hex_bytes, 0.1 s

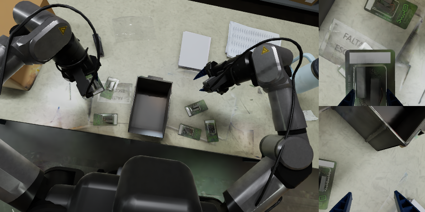R 236 681 289, -48 88 3, -55 -33 77, 47. L -182 669 278, 18 98 -10, -88 12 -45, 32. Camera 846, 10 96 27, 99 -11 0

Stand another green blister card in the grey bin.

76F7018BB89E8208DF8A283A6A981483774B8BEC8A
